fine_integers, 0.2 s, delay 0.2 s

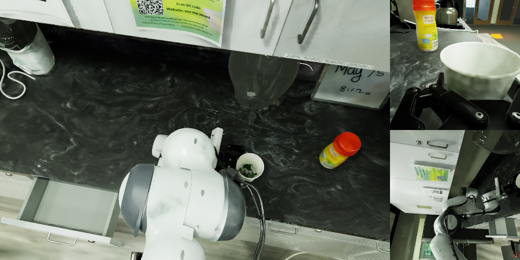R 477 -295 61, -20 -96 -17, -98 20 0, 88. Camera 160 -94 1026, 44 0 -90, 1 -100 1
47730,-29477,6071,11728,-14337,9823,8770

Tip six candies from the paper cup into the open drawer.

47763,-29309,6175,11732,-14362,9815,8740
